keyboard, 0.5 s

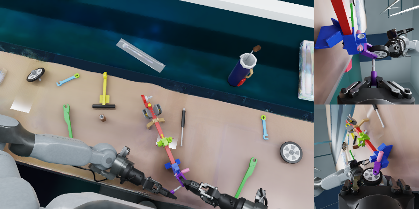R 100 947 9, -82 41 39, 28 90 -33, 51. L 57 967 -33, 89 0 -45, -3 -100 -6, 12. Camera 1060, 0 96 29, 100 0 0

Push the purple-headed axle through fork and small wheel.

R> d1 f9 s1 x11 L> x12
